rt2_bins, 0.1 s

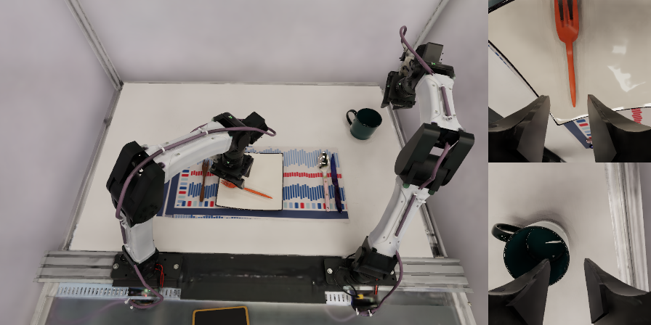R 513 -453 148, 56 -11 -82, -19 -98 0, 35. L 251 37 88, 1 8 -100, 93 -38 -2, 37. Camera -124 16 842, 50 2 -87, 2 -100 -1

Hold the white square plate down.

0 128 128 121 128 125 128 147 130 126 121 127 125 129 143
